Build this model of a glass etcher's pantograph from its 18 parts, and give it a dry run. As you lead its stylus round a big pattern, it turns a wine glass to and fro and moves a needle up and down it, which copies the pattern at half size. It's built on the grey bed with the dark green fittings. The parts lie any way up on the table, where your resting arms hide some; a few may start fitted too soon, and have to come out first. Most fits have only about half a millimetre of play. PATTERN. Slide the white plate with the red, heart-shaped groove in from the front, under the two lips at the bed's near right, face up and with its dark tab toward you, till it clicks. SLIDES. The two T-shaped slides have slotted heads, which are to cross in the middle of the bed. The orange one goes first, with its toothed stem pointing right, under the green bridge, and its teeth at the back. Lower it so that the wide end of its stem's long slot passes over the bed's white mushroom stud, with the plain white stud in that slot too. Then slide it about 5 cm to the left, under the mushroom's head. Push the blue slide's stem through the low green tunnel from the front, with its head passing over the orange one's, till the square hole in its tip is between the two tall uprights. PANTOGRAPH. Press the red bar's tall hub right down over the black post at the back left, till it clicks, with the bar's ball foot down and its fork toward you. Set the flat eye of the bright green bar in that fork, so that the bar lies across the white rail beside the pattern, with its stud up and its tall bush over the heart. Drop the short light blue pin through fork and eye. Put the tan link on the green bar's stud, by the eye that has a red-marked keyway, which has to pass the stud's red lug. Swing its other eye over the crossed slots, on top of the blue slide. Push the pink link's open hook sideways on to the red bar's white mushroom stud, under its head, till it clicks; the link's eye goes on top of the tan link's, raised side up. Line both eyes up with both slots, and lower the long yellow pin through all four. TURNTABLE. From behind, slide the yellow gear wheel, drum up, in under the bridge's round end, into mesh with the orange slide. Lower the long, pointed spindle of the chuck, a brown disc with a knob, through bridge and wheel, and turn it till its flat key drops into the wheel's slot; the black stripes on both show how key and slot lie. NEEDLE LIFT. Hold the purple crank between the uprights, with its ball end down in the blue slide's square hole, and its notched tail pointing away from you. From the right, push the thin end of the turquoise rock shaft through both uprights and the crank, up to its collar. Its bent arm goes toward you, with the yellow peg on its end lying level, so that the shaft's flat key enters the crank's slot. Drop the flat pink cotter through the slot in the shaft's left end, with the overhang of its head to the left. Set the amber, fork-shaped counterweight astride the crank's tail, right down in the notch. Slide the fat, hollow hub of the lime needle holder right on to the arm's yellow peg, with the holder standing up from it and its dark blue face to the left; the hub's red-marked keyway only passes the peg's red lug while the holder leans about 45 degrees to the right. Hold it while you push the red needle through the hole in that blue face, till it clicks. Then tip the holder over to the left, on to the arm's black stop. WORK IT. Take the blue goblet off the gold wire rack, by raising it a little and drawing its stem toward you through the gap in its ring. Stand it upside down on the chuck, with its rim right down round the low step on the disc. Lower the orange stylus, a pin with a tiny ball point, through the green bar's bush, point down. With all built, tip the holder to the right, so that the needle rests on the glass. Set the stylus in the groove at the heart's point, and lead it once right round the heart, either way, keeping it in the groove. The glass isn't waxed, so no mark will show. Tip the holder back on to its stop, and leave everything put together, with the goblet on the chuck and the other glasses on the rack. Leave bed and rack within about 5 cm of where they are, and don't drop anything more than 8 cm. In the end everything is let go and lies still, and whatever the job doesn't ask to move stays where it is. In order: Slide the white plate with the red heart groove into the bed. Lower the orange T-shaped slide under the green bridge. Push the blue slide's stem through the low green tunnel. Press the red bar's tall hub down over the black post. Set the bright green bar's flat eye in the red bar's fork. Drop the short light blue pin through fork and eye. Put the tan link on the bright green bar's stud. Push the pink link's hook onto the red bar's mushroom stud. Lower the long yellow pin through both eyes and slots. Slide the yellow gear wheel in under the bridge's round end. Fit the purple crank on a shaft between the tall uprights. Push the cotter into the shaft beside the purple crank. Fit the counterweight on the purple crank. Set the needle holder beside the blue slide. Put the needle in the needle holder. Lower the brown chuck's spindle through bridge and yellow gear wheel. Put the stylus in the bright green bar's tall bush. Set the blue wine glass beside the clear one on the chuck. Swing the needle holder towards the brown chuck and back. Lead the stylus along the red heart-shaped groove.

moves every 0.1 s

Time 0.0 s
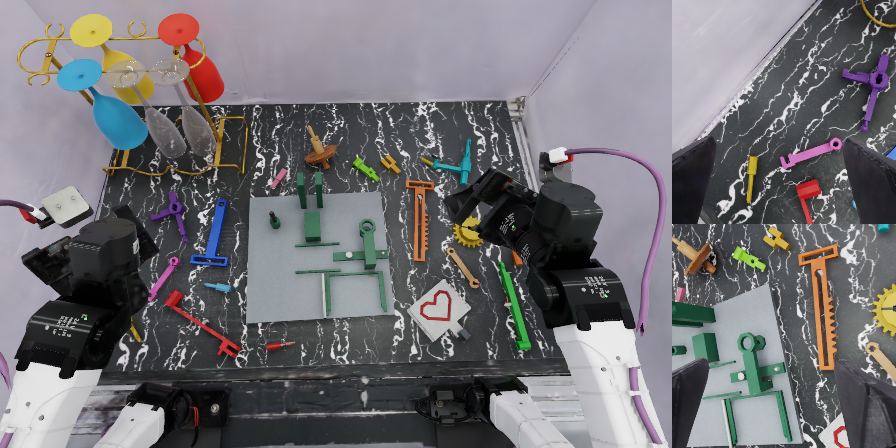C568 R559646319487556582588545483091 L401647299435544562574518565091

R500503497499498499460
R501506494497496498460
R501514488494492495460
R502520483491489492483
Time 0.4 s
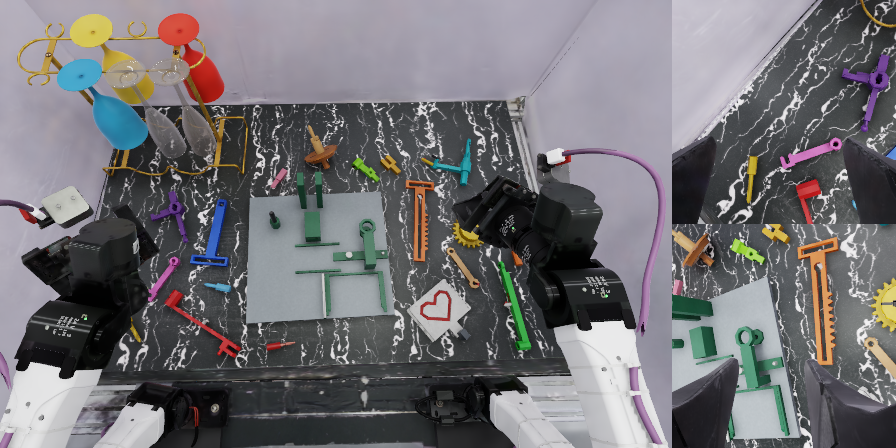C568 R559647318486558580589543485044 L401647299435544562574518565091

R503527476488485489487
R503532471486482487500
R503536468484479486500
R503538466483478486500
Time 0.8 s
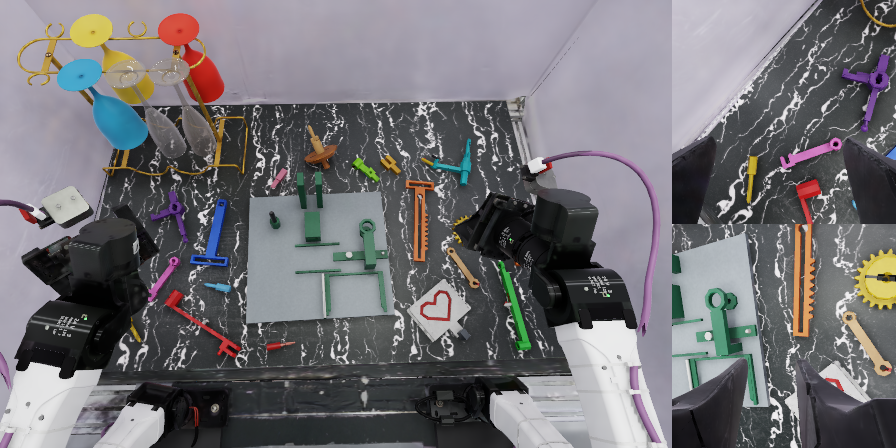C568 R560655311482569570594532493036 L401647299435544562574518565091

R503539466482477486500
R503540465482477485500
R503539464482477485500
R503538463482477486500
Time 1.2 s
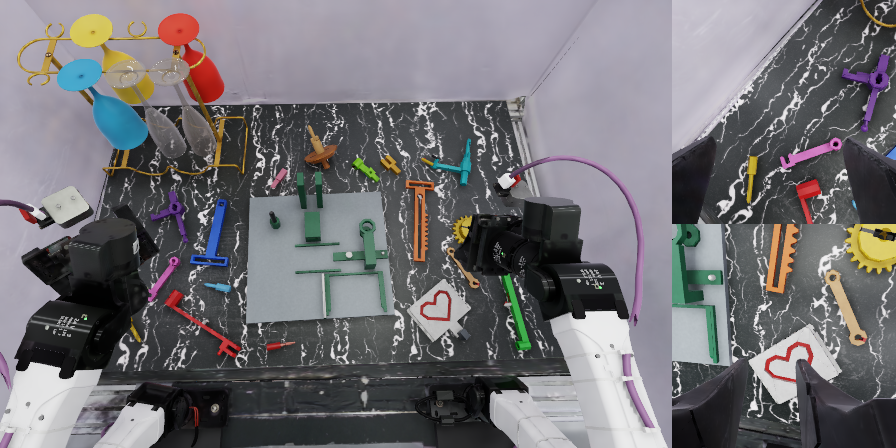C568 R561665302480581555598520507036 L401647299435544562574518565091

R504536463482477486500
R504537464482477486500
R504536463482476485500
R506536463482477485500
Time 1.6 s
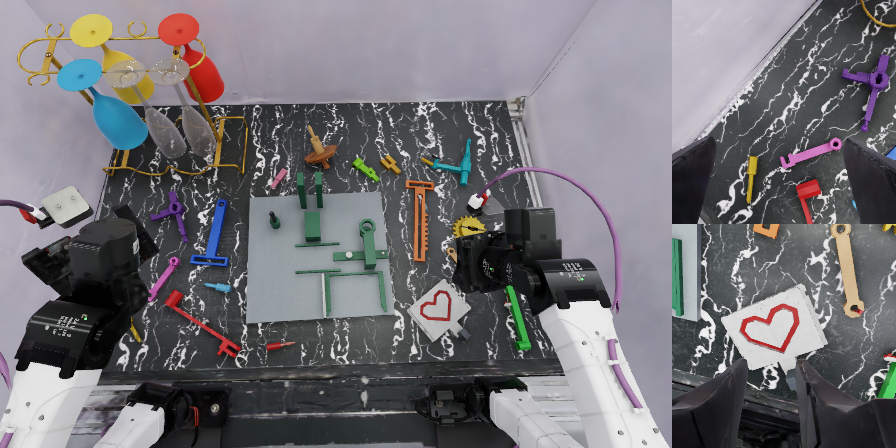C568 R561675293480591537596511525036 L401647299435544562574518565091

R507535463482477485500
R508534463482478485500
R508532465483479485500
R509528468484481486500
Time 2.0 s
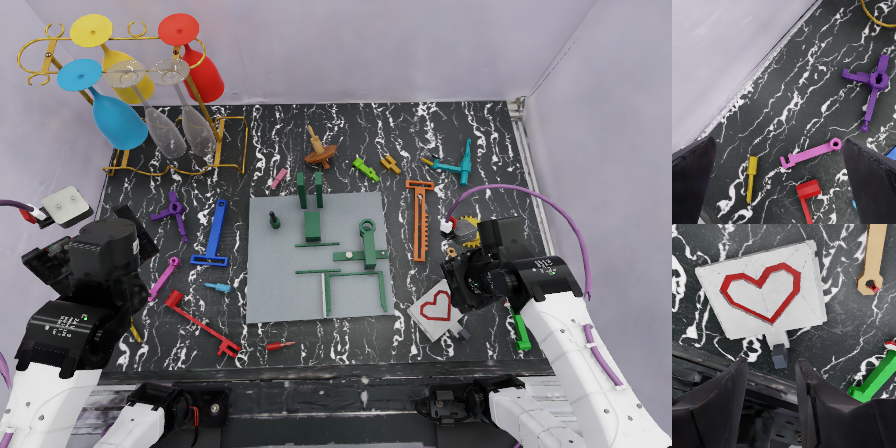C568 R562685284486597519591505542036 L401647299435544562574518565091

R509523472487484488500
R509519476489486490500
R508515479490488491500
R507512482491490492500
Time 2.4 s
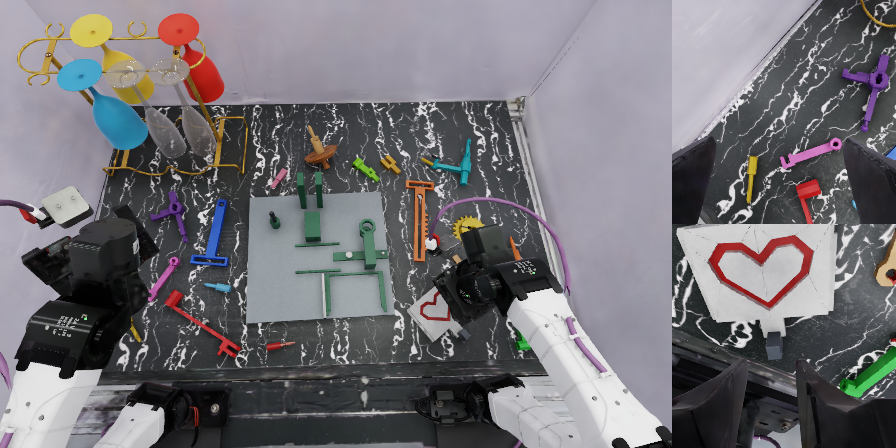C568 R563691279492599510585502552036 L401647299435544562574518565091

R506510484492491493500
R506509484492493494500
R506508485493493494500
R506509485492493494500
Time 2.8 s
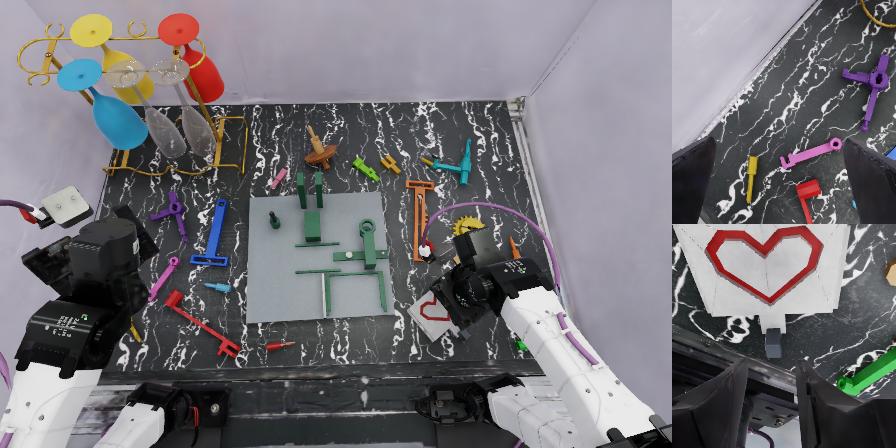C568 R563693277495600506582501557036 L401647299435544562574518565091

R506509484493493494500
R506506487494495495500
R505504489495496496500
R505501492496497497500
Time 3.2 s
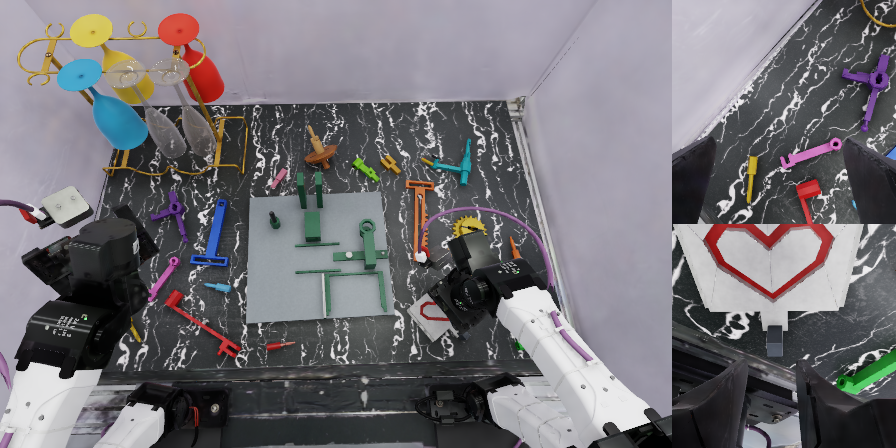C568 R564695275497600503581500559036 L401647299435544562574518565091

R504501492496497497500
R504501492496497497500
R504501492496497497500
R504501493496498497500
R503501494497498498500
R502501495
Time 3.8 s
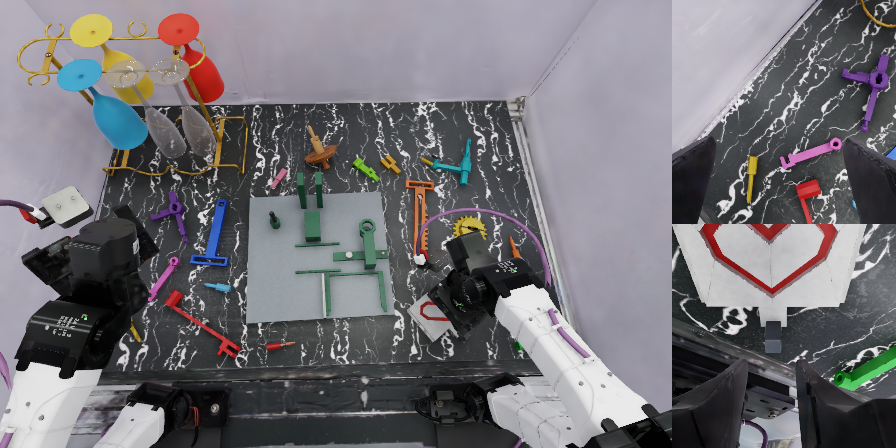C568 R564695274500600501579500561036 L401647299435544562574518565091

R501500497
hold
hold
hold
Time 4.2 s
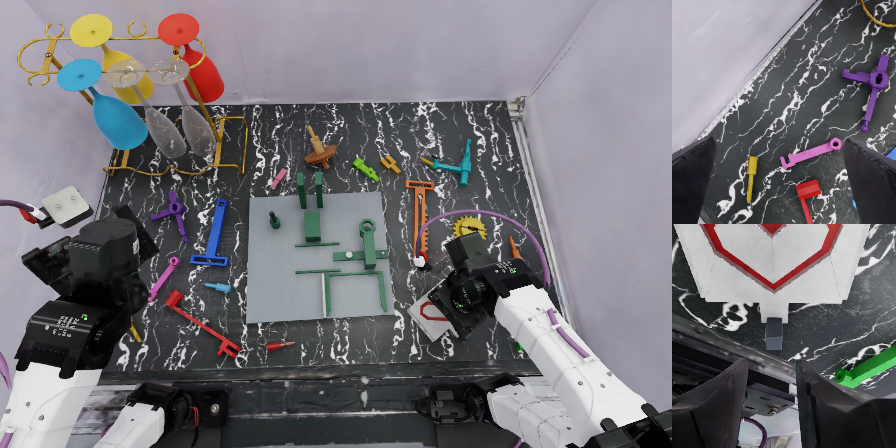C568 R565695273500600499579500562036 L401647299435544562574518565091

hold
R497502505503501502510
R494504508505501504510
R493508510505501504508
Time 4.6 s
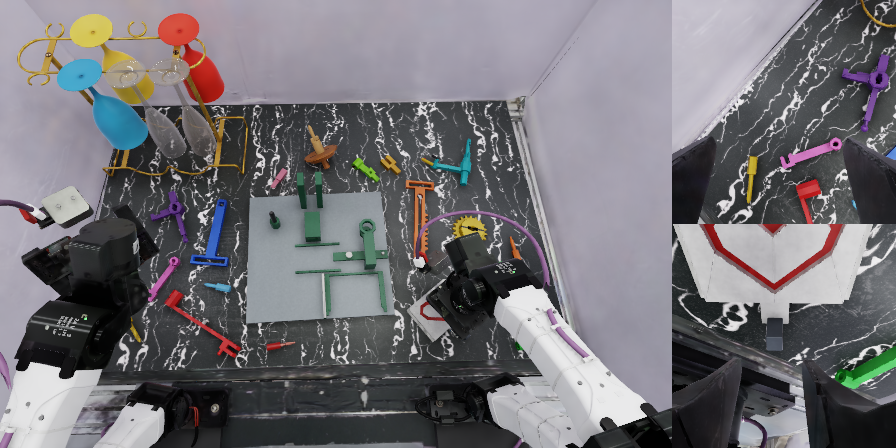C568 R565696273500600499579500562045 L401647299435544562574518565091

R492510511506501505500
R493513511506501504500
R493514510505501504500
R494511509504501504500
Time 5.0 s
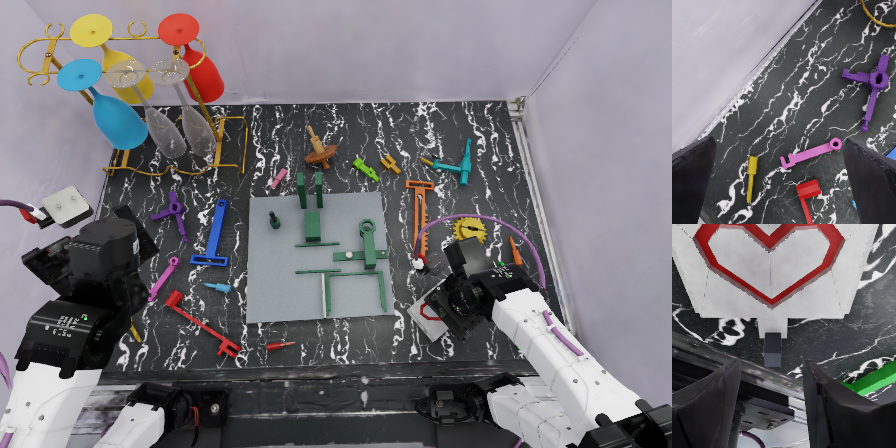C568 R565699274499600502579499562045 L401647299435544562574518565091

R494510509503501503500
R494510508503501503500
R494511507502501503500
R494509506502501503500
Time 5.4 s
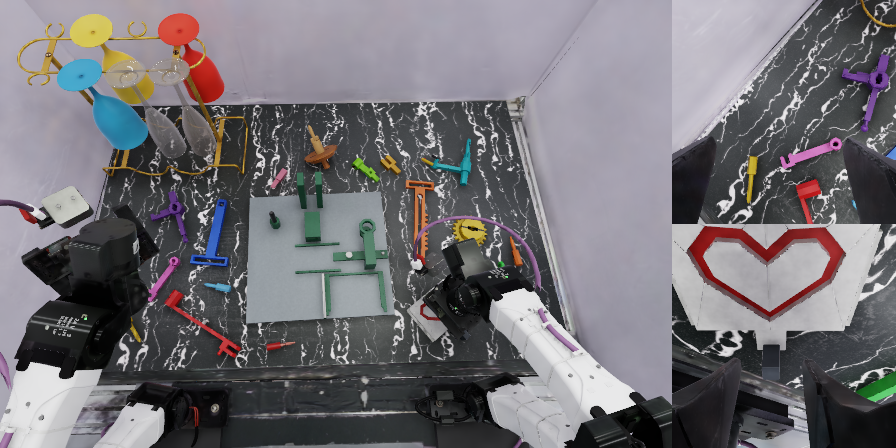C568 R564702274499600502579499562045 L401647299435544562574518565091

R494509507502501503500
R494509507502501503500
R494508506502501503500
R494505505502501503500
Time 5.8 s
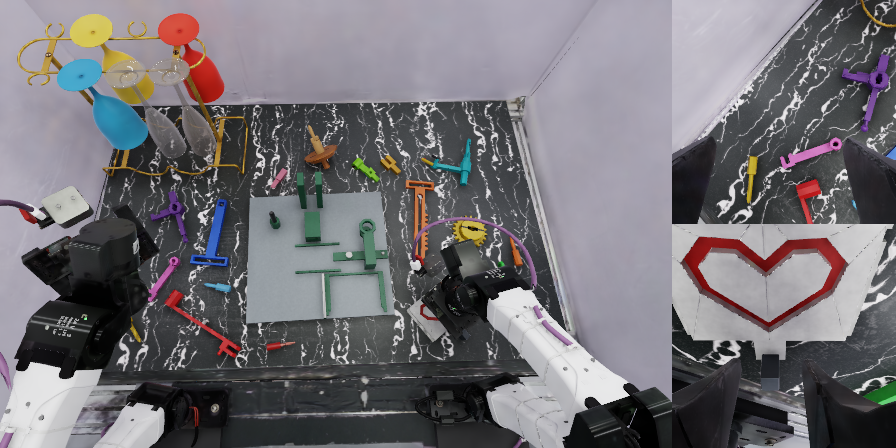C568 R564704274499600502579499562045 L401647299435544562574518565091

R494503506502501503500
R494501505502501503500
R495501505502501503500
R495501505502501503500
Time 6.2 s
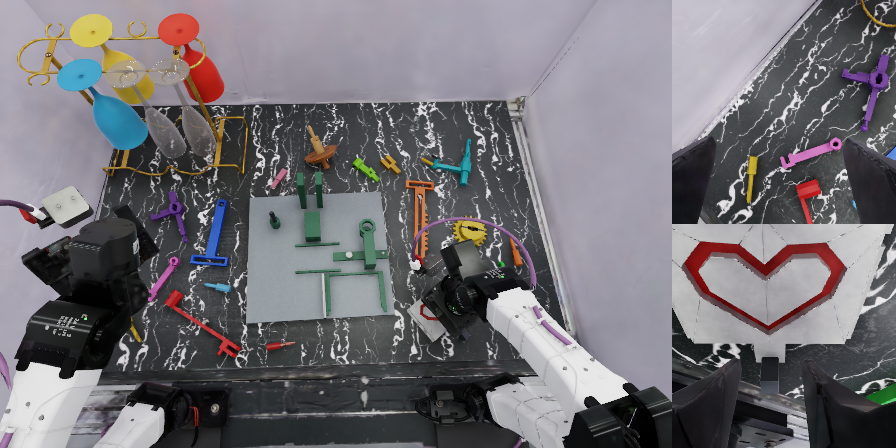C568 R564704275499600503579499562045 L401647299435544562574518565091

R495501504502501503500
R496501503
R498501501
hold
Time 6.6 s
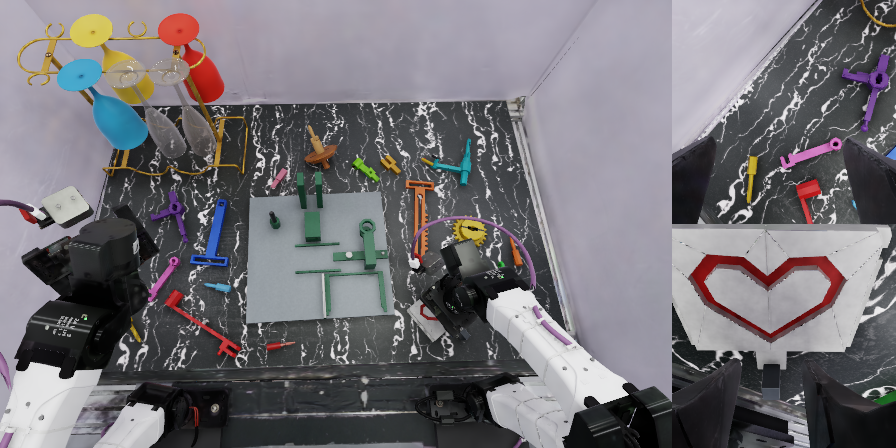C568 R563705276496600505579500562045 L401647299435544562574518565091

hold
hold
R501499500500501500460
R501499500500500500460
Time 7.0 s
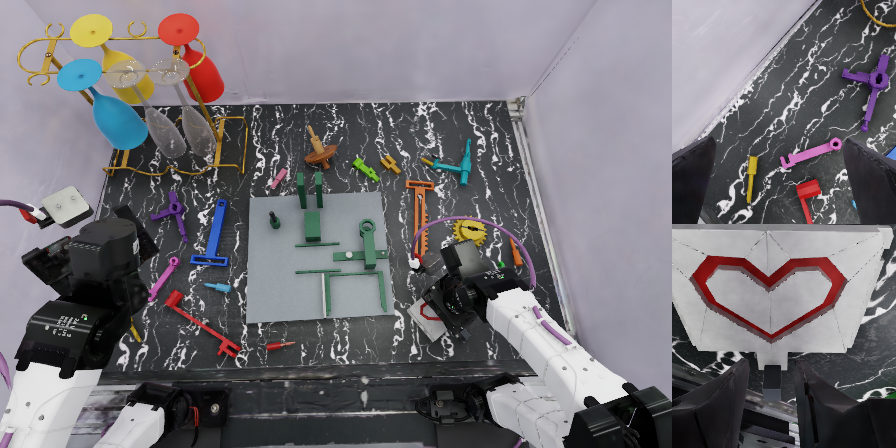C568 R563705276496600505579500562018 L401647299435544562574518565091

R501499500500500500467
hold
hold
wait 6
R501493498499500499535
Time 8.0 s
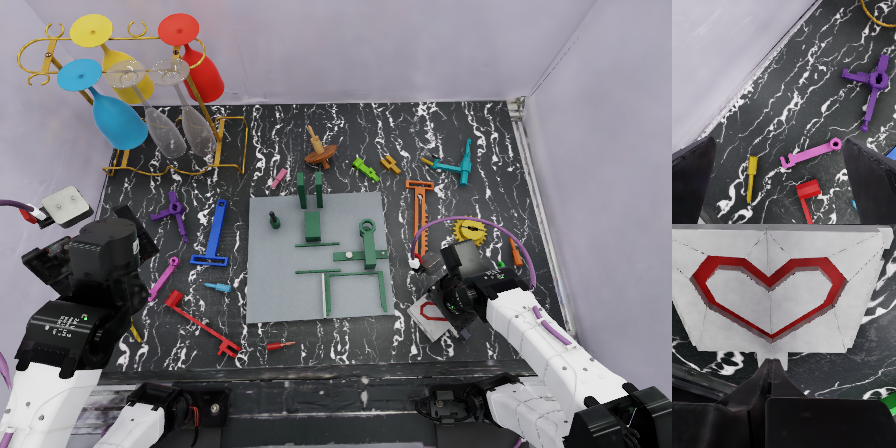C568 R563705276496600505579500562003 L401647299435544562574518565091

R502487497499500499535
R507476491498500498529
R511466488498500498500
R514478485498500497500
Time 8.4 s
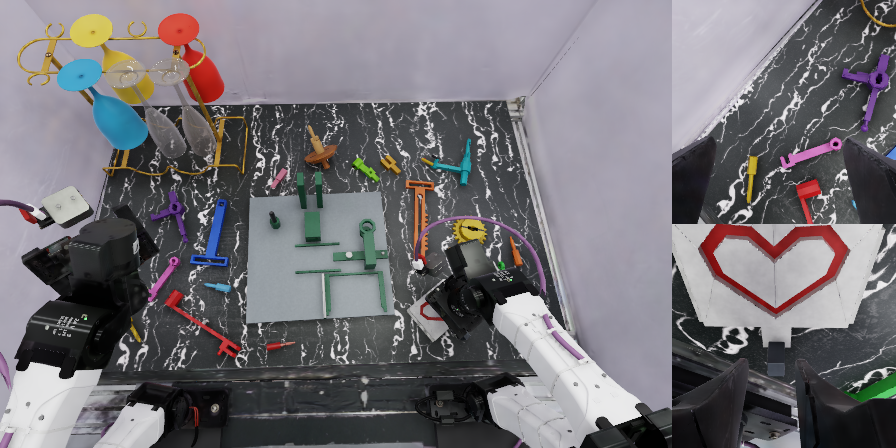C568 R564699273496600504579500561035 L401647299435544562574518565091

R517494481496499496500
R514505483495498496500
R511513486495498496500
R507514493497498497500
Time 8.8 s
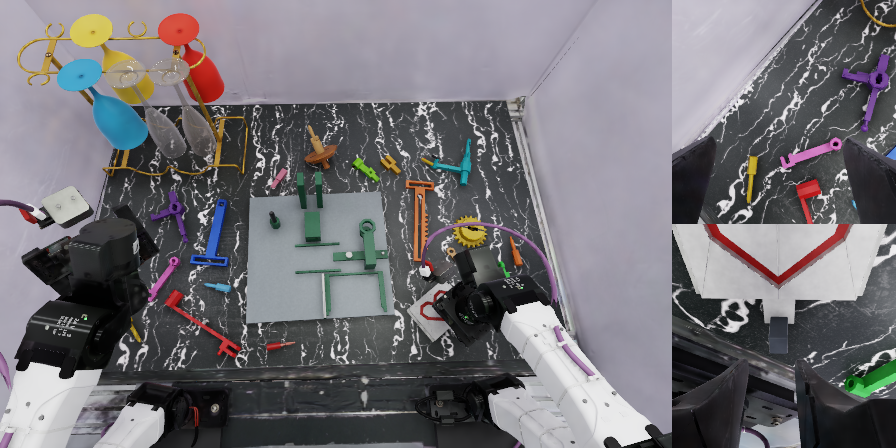C568 R567699269497600500579502561035 L401647299435544562574518565091

R506516497498498497500
R505516501
R504514504
R504512505
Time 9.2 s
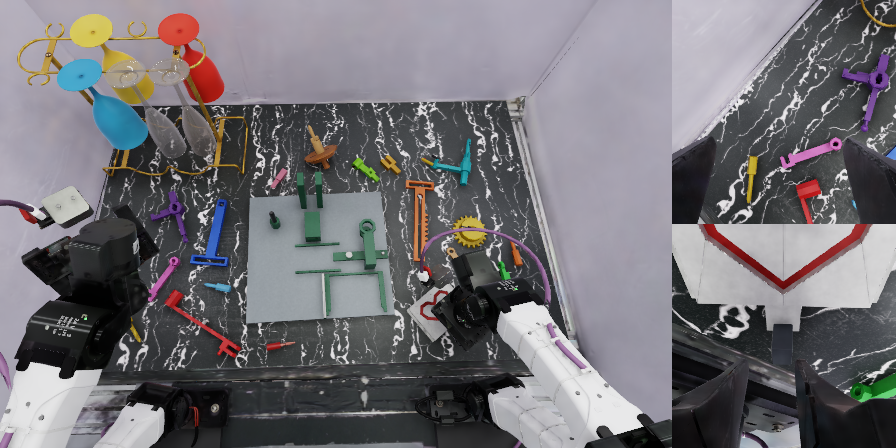C568 R567703267498600498579503561035 L401647299435544562574518565091

R504512505
R504512504
R504511503
R504510503
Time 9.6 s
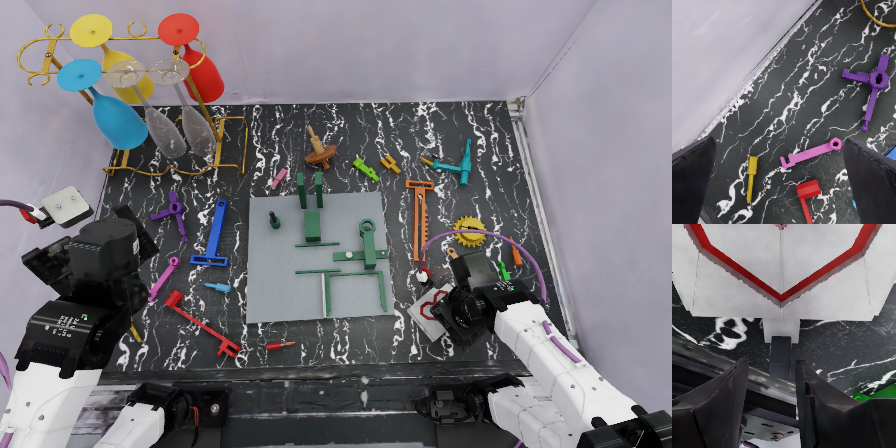C568 R567705268498600499579503561035 L401647299435544562574518565091

R504510503
R504509503
R504507502
R504504503
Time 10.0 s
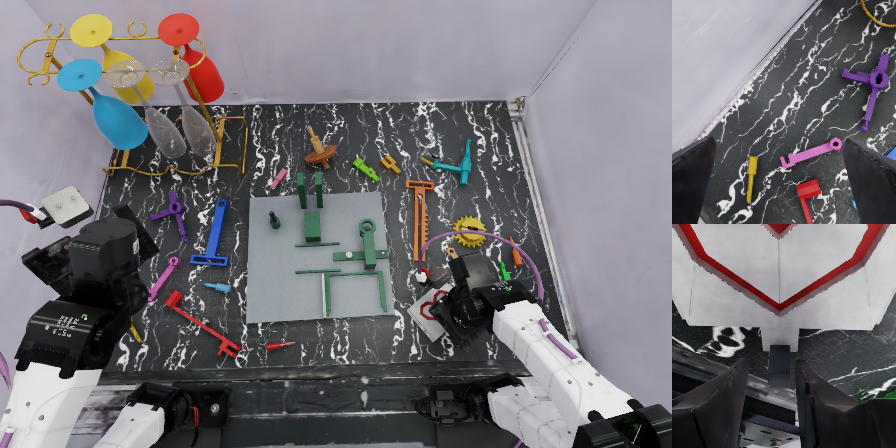C568 R567707268498600499579503561035 L401647299435544562574518565091

R504503502
R505503501
R505503501
R504503501
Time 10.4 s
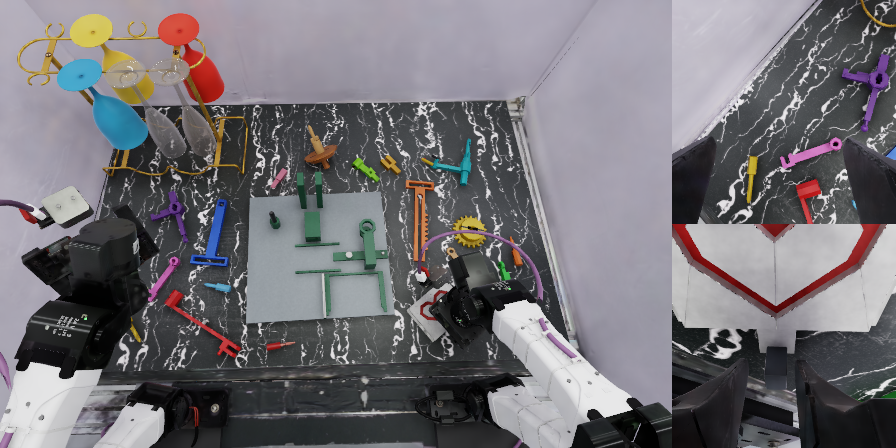C568 R567707268499600499579502562035 L401647299435544562574518565091

R503502500
R502501500
hold
hold
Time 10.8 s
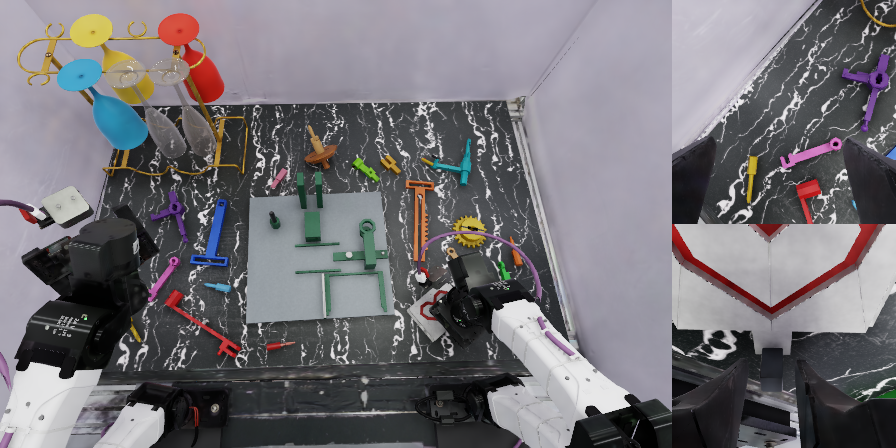C568 R568708268500600499578500562035 L401647299435544562574518565091

hold
R500500500500501500465
R500500500500501500465
R500500500500501500478
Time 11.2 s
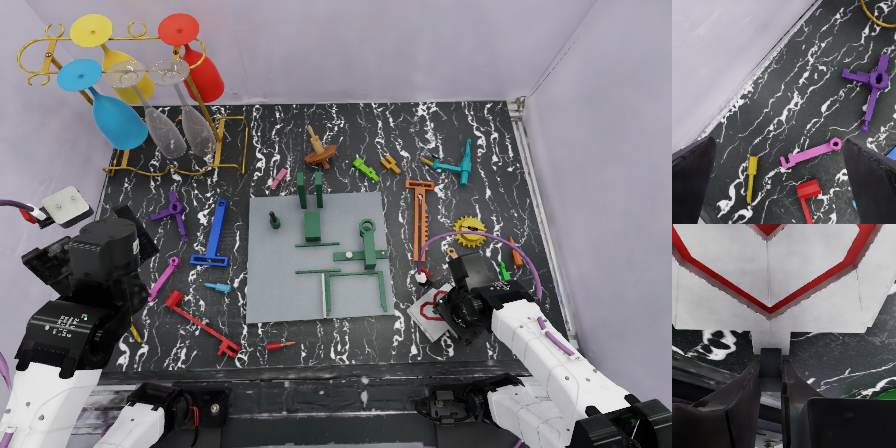C568 R568708268500600499578500562014 L401647299435544562574518565091

R499500500500501501487
R499500500500501501487
R499500500500501501487
hold
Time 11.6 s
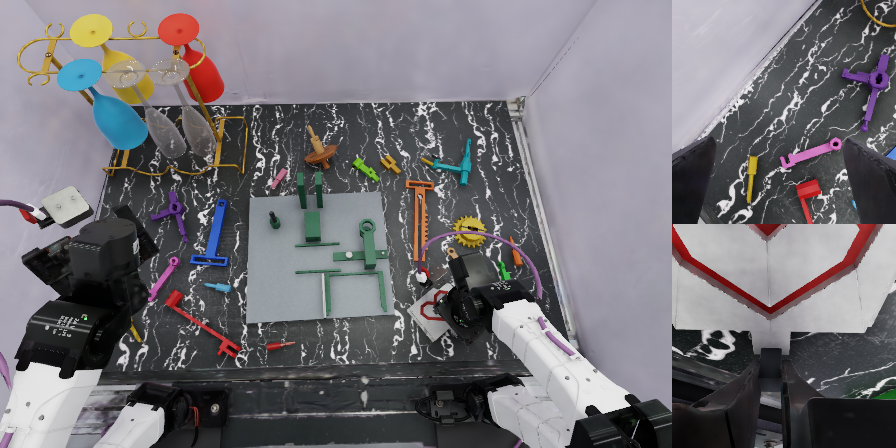C568 R568708269500600499579500562014 L401647299435544562574518565091

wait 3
R500492500 L502498499499501497500
R500484500 L503496498499501495500
R490476497500504500490 L508492496498503489500
R479468495501508500490 L511486495498504484500
R466468493502512500490 L517483493499504481500
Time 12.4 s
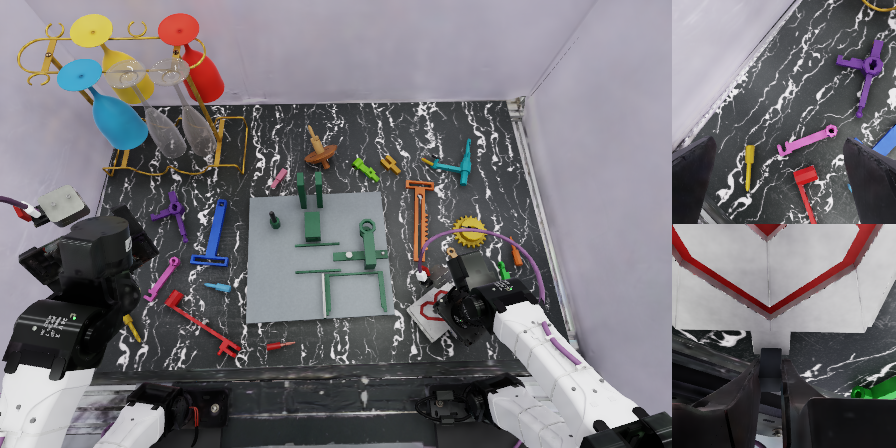C568 R566703268500600500580500560014 L402646298441551562577514562091

R459472488501515500490 L521488490499505480500
R457476484499519500490 L525494488497505480500
R469482488499518500490 L520498490497504484500
R467484489500518500490 L524499488498503484500
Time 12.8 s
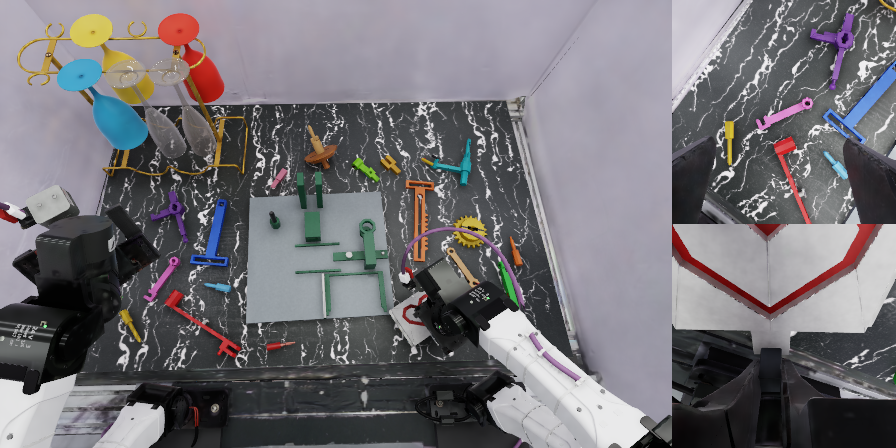C568 R554698264500600500585500552014 L408645295452561563581503558091

R464487489500518500490 L529502485498503483500
R456487486500517500490 L534503482498504481500
R463488490501514501490 L529499485499503484500
R462490491501516501490 L531500483500502484500
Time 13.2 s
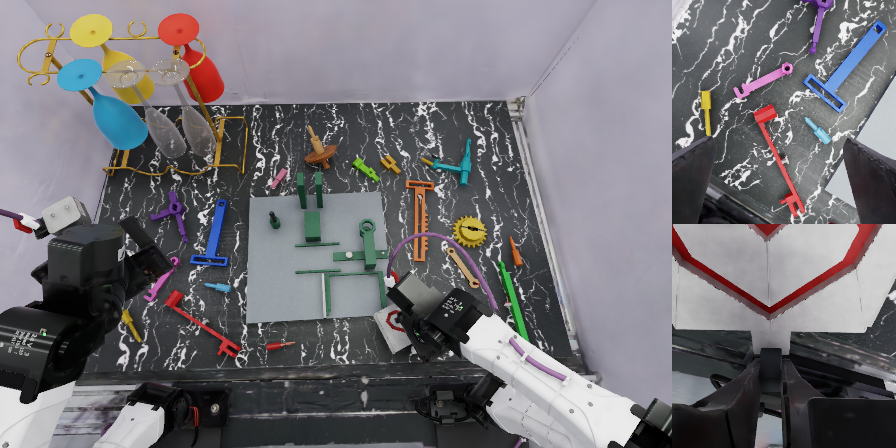C568 R544696259500600499590500544014 L415648291463570562583495556091

R460491491501517501490 L535503481500502484500
R453492488501517501490 L542507478500502482500
R460493491501514501490 L533506481500501485500
R460495492502516502490 L530512480498499486500
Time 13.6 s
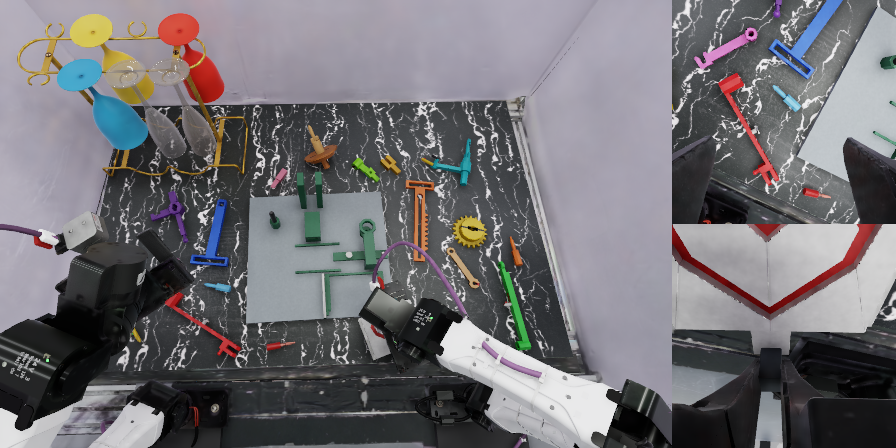C568 R534696254502600497594499534014 L426648286476573564584482551091

R458498493502517502490 L530519479497499487500
R452499491502517503490 L536525476495500486500
R458499494502514503490 L528520480496499488500
R463499496503515504490 L527519481497498488500
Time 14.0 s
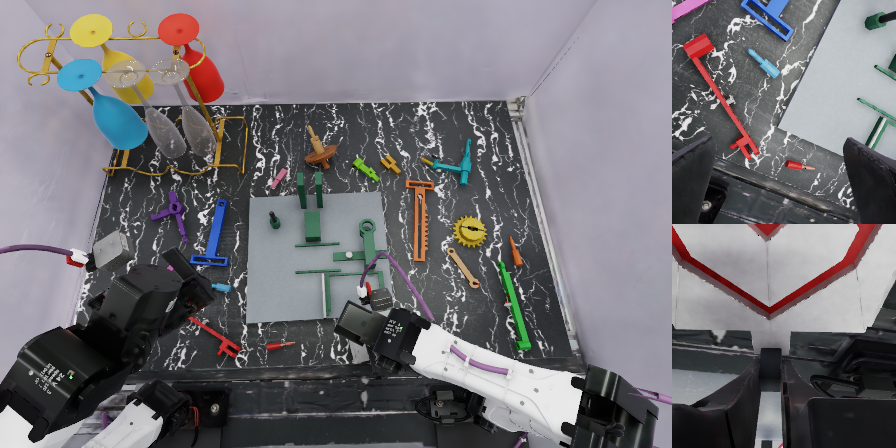C568 R524697251502600497597498522014 L436654281487577563584475549091

R467500498502514503490 L528520481497498488500
R466501495502513503490 L534524478497499487500
R471500497502511503490 L526519484497498489500
R476500499502509503490 L526519485498497488500
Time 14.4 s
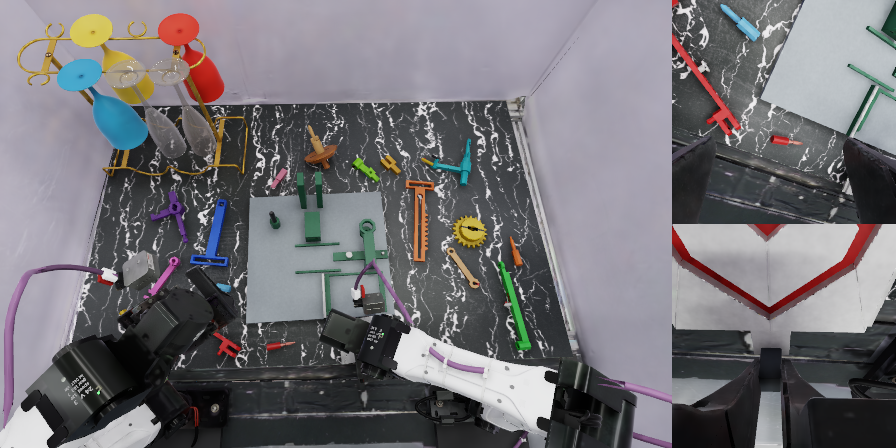C568 R518699249502600497599498512014 L445661275496580560583469547091

R481499502502507504490 L528520486498497486500
R484500502502505503490 L535524483498499484500
R486499501502503503490 L530517488499499486500
R488501501502502502490 L530518490499498484500
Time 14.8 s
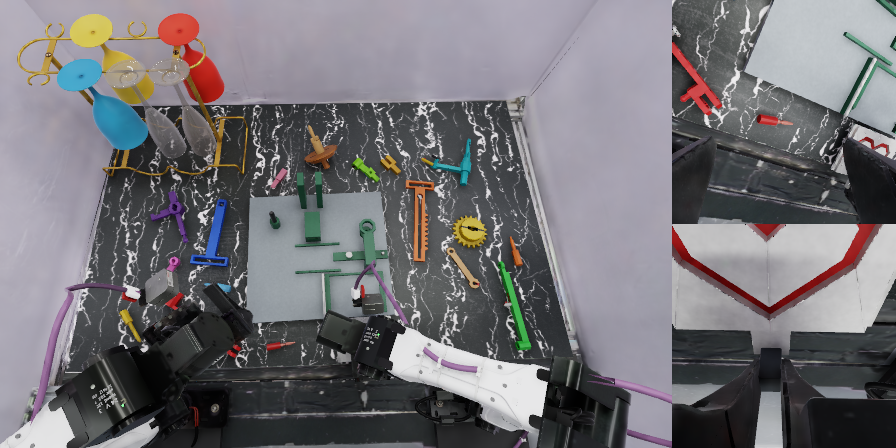C568 R516701249501600498600499507014 L452668269505581558580462546091

R490504502 L532519490499499482500
R492506503 L536526486497501481500
R493505502 L531518489498500484500
R495505502 L531516492498500482500
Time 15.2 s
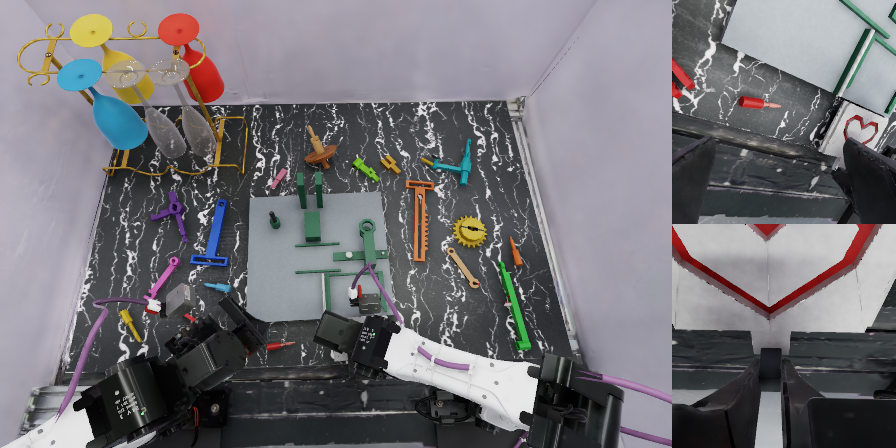C568 R514702250500600498600500507014 L459676265516581556576453545091

R497505501 L529516493498501481500
R498506501 L527519492497502480500
R499505501 L524514493498502483500
R499503501 L524507495498503483500
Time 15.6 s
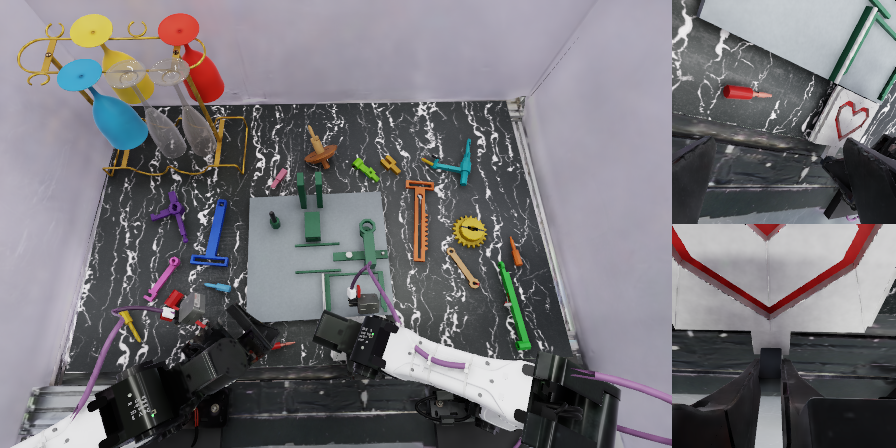C568 R513704250500600498600500507014 L464683263528579554569444546091

L522505497499503484500
L518507497498503486500
L516505497499502487500
L514503499499502489500
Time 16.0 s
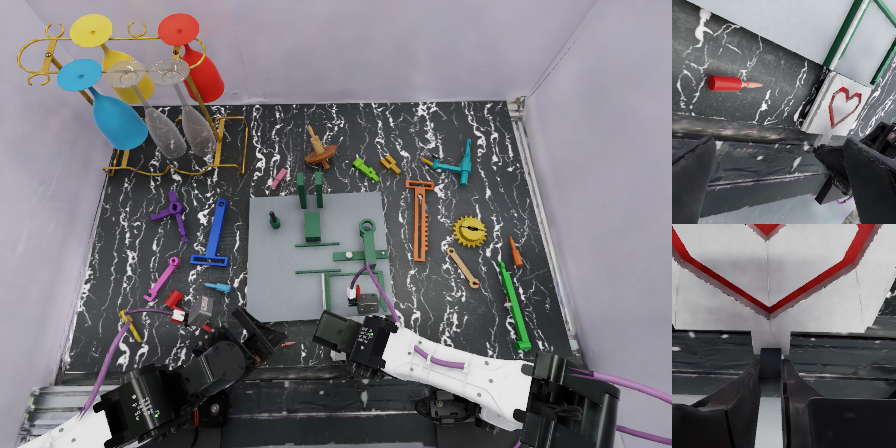C568 R513704250500600498600500507014 L467687262537577552565438545091

L512501500499501491500
L511501500499501491500
L510501500499501491500
L510503499499501491500
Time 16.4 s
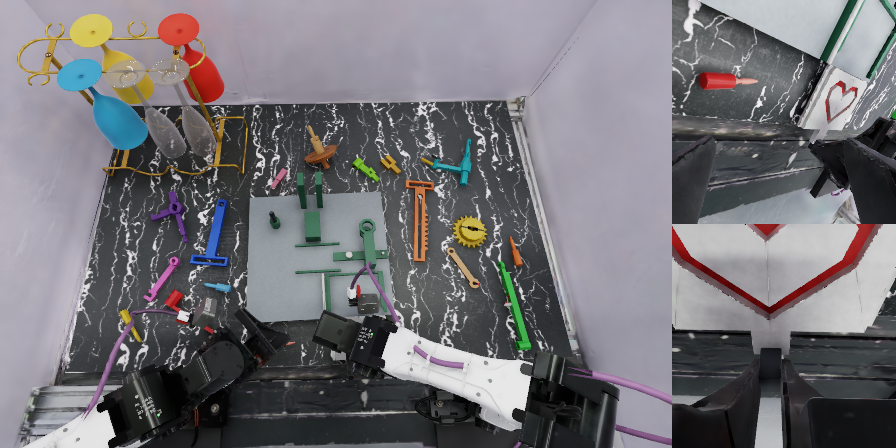C568 R513704250500600498600500506014 L469688261542575551562435545091

L508501500500501492500
L508498501500501494500
L507496502500500495500
L506495502500500496500
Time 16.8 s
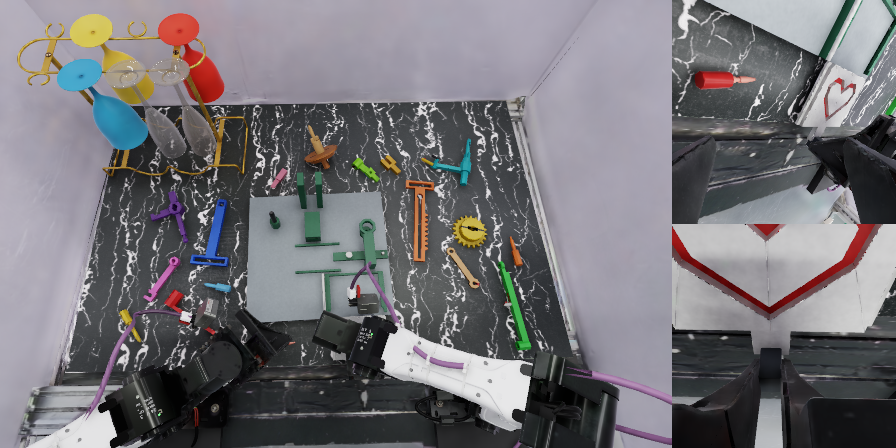C568 R513704250500600499600500506014 L470689261545574550560433545091

L505496501500500497500
L504497501
L504497501
L503498501
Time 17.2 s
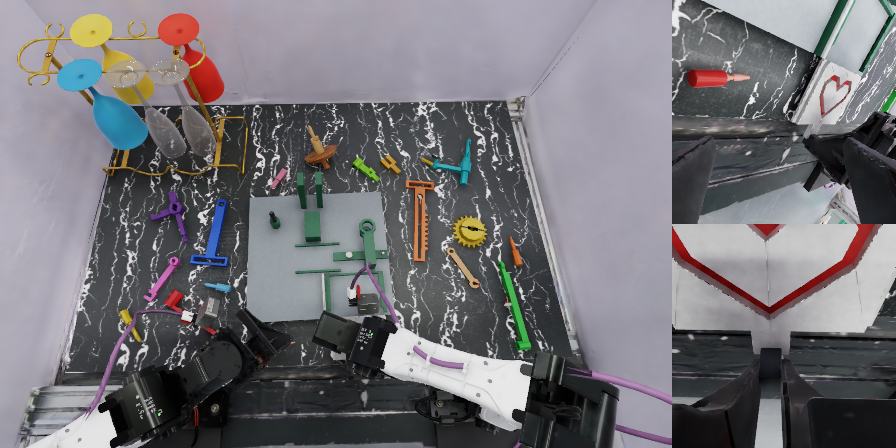C568 R513704250500600499600500506014 L471688261547573550559432544091

hold
hold
hold
hold
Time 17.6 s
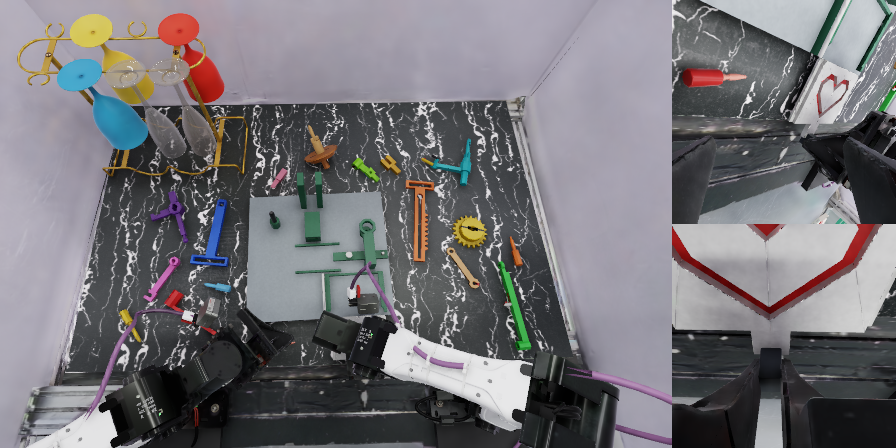C568 R513704250500600499600500506014 L471688261547573550558432544091

hold
R499500500
R498501500
R498501500
R498500500
R498499500
R498499501
R498499501
R498499501
R498499501
R498499501
R498499501
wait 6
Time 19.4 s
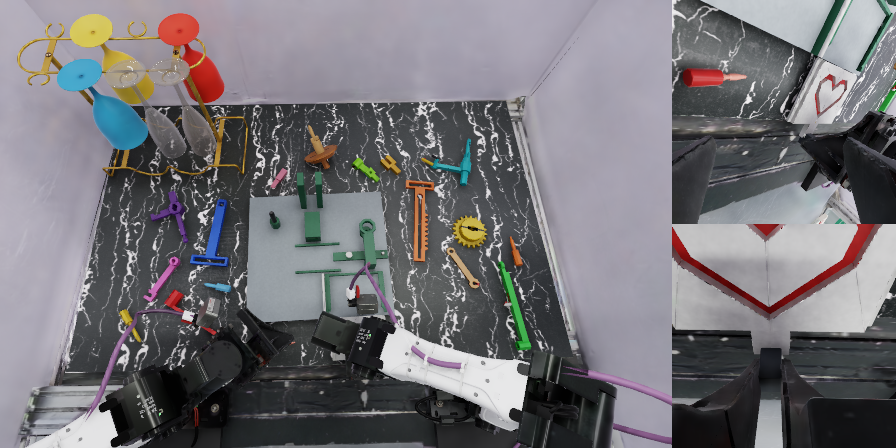C568 R513704250501600499600500506014 L471688261547573550558432544091

hold
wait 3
R500501501501500501490
R500501502
R500502504
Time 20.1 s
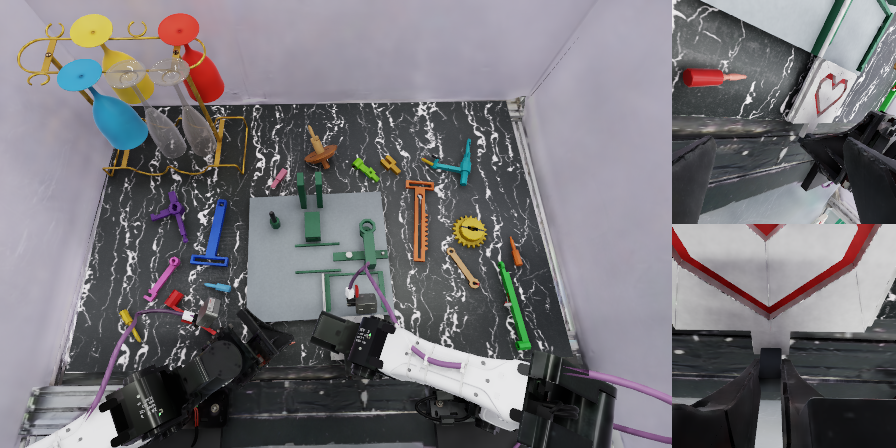C568 R512704251499600500600501506014 L471688261547573550558432544091

R501503506
R502503507
R503503508
R503502509
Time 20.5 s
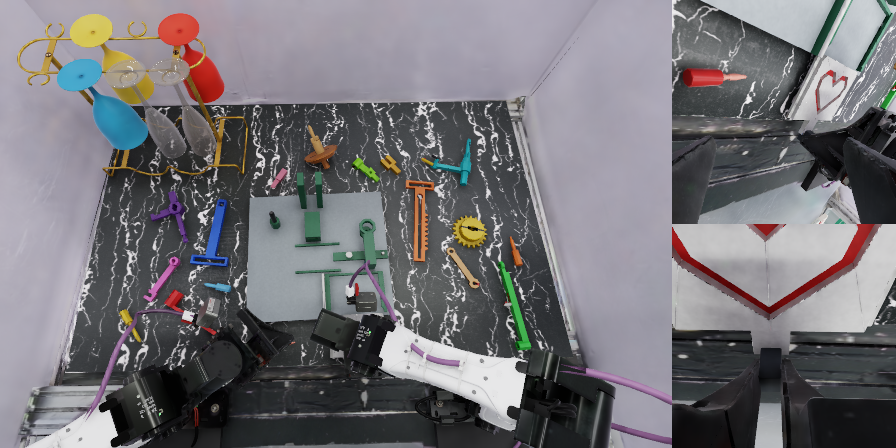C568 R512705252499600500600501505014 L471688261547573550558432544091

R502501510
R501501510
R501501510
R502500510500497500490
